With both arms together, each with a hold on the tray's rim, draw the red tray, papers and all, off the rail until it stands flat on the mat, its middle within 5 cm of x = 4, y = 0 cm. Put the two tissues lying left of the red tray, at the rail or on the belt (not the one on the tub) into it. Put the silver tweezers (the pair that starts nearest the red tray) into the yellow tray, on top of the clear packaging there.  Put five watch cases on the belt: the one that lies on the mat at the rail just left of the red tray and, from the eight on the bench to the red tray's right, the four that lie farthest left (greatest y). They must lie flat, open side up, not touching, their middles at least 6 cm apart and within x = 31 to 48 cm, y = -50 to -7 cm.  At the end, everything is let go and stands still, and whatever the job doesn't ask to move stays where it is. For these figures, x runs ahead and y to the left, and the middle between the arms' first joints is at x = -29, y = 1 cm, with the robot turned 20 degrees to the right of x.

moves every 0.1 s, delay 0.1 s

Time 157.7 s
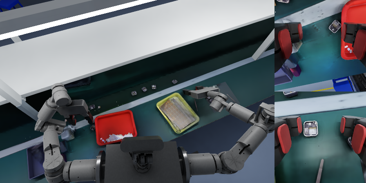C557 R613815455485577562597500524106e663706330 L390791370500600497600500502106e354727341

R497500499
R497500499
R498500499
R498500499
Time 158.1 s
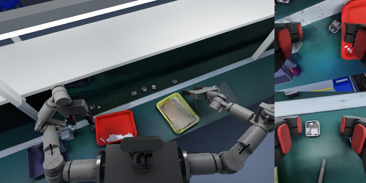C557 R612815455485577562597500524106e663706331 L390791370500600497600500502106e354727341

hold
R498500499
R498500499
R498499500
